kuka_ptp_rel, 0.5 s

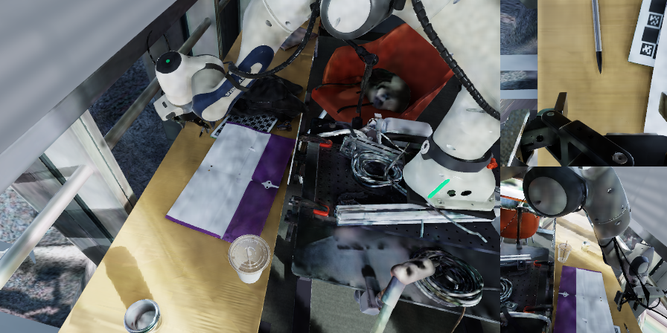R joints -11 62 10 -74 -42 135 -67, 742 -99 78, 6 -33 -94, -100 -2 -6, 89. Camera 356 587 753, 17 -63 -76, -97 -26 0

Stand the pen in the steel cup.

PTP_REL {A1 -1.27, A2 2.03, A3 -0.68, A4 2.63, A5 -0.06, A6 -0.15, A7 -3.60}
